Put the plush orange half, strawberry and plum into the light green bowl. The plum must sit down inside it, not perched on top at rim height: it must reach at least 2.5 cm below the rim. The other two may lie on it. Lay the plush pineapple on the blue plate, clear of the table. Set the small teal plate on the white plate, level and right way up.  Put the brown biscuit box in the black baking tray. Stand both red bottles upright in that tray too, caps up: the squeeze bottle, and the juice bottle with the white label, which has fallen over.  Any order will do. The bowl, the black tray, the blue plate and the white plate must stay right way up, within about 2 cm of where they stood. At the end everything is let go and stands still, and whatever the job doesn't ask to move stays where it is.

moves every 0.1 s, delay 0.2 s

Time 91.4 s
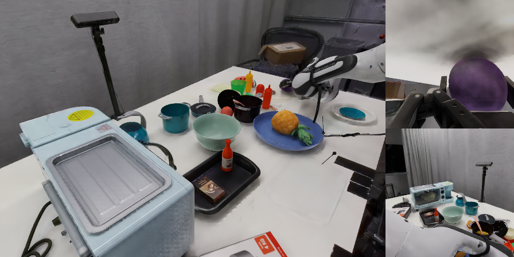C533 R621620537477558578404499473070e651545387

R501500500500500500460
R500500500500499500460
R500500500500499500460
R500500500500500500460
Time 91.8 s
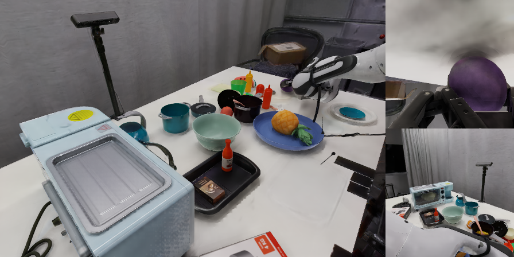C533 R621620538478558579404499473054e650546387

R500500500500500500460
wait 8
R501492497
R501483494499499499490
R498471482495498497490
R496460470491496495490
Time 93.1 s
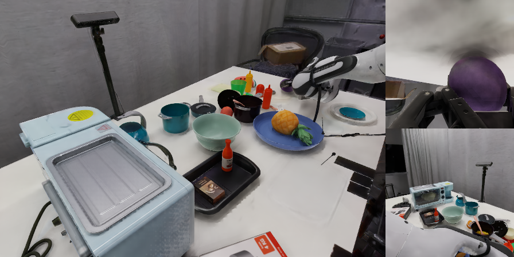C533 R621620538478558579404500473054e650545387

R492455450486495493490
R490455433482495492490
R488458417479495491490
R487461405478496491490
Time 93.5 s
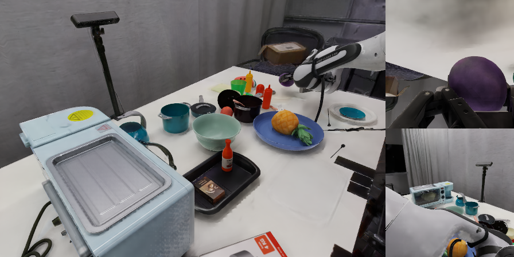C533 R616610534476561575405502467054e650532386

R486465397479496490490
R485467393479496490490
R482471392480496490490
R479472394481497491490
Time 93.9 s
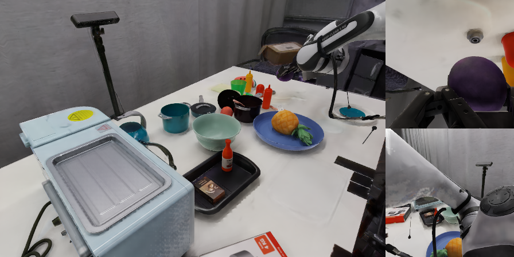C533 R606598516475575561409504458054e647506378

R474475398483497491490
R470477403485496491490
R465481408486496492490
R463484413487495492490
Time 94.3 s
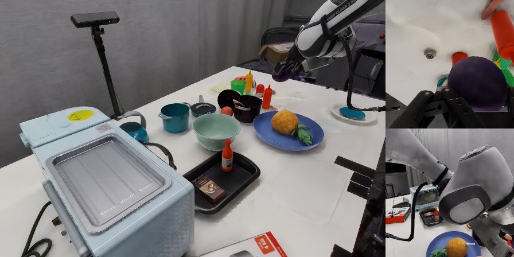C533 R591590492477586545413503450054e641487365

R461488418488495492490
R460491422489496491490
R458495426490496491490
R456497429491496492490
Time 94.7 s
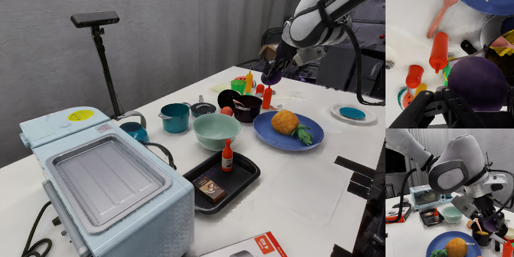C533 R573586469479593531419501442054e635479354

R454500431491496492490
R454502433491496492490
R452505436492496492490
R451507439492496492490
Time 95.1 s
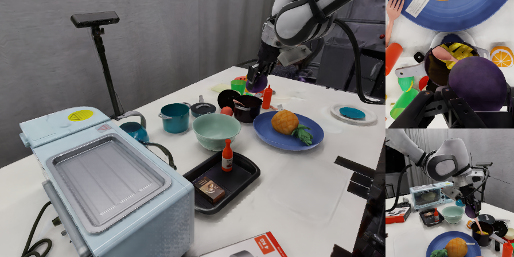C533 R553585448484597520424501435054e629476348

R450513442492497491490
R449520444492497491490
R452533451492497491490
R456543457492497491490
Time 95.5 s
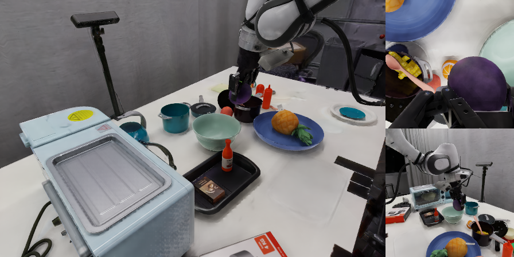C533 R535587428490599510429500429054e622477345

R469553472494499493490
R480559485495500494490
R493557497497501495490
R499551504498502496490
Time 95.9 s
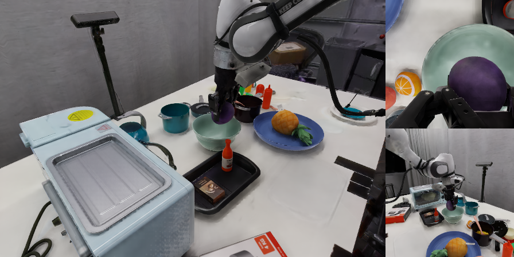C533 R521598412496600502434499425054e613484347

R502538507500502498490
R502527508501503499490
R502515508502503500490
R502507507503503500490
